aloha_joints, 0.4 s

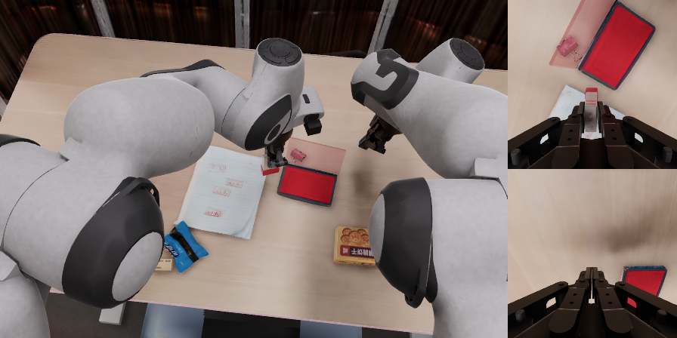R joints 5 32 -8 -106 32 136 29, 648 -226 83, 5 30 -95, -99 17 0, 1. L joints -17 30 -8 -107 7 136 -6, 579 -20 96, 0 1 -100, -93 -36 -1, 15. Camera 51 -37 995, 48 5 -87, 10 -99 0
[-0.304, 0.525, -0.144, -1.867, 0.116, 2.381, -0.098, 0.17, 0.087, 0.566, -0.132, -1.849, 0.567, 2.368, 0.510, 0.02]

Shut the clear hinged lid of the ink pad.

[-0.224, 0.484, -0.131, -1.945, 0.094, 2.422, 0.007, 0.00, 0.154, 0.616, -0.104, -1.801, 0.567, 2.408, 0.597, 0.00]
